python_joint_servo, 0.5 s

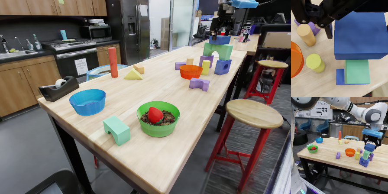R joints -28 17 -14 -98 6 115 -29, 490 -416 172, 0 0 -100, -26 -96 0, 89. Camera 156 430 276, 65 -58 -48, -67 -74 -2
arm.servo_j([-0.495, 0.289, -0.241, -1.707, 0.096, 2.003, -0.504])
arm.gripper.move(0.089)

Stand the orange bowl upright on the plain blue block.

arm.servo_j([-0.456, 0.209, -0.231, -1.681, 0.055, 1.909, -0.446])
